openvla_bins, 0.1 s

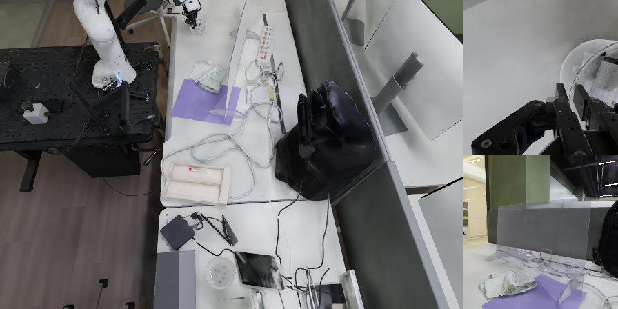R -228 -774 1598, 5 36 93, 34 -88 32, 16. Camera 1150, 0 -45 -89

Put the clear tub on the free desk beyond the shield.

128 128 128 128 128 128 57
